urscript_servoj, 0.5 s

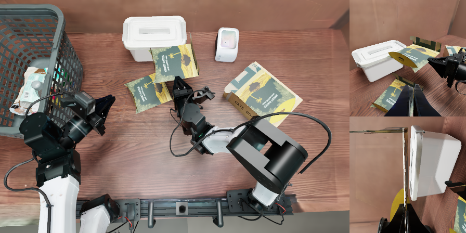R joints 41 110 40 64 33 92, 413 -11 159, 99 16 -6, -6 -1 -100, 1. L joints 17 56 32 8 58 12, 306 189 265, 73 -66 -14, -67 -74 2, 0. Camera 60 29 792, 33 -3 -94, -8 -100 0
servoj([0.7109, 1.9281, 0.6925, 1.1244, 0.5679, 1.6122]) # right
rq_move(251) # right
servoj([0.2949, 0.9787, 0.5499, 0.1460, 1.0065, 0.2155]) # left
rq_move(255) # left

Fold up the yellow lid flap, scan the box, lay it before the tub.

servoj([0.8410, 1.8327, 0.6523, 0.9661, 0.4077, 1.6438]) # right
rq_move(255) # right
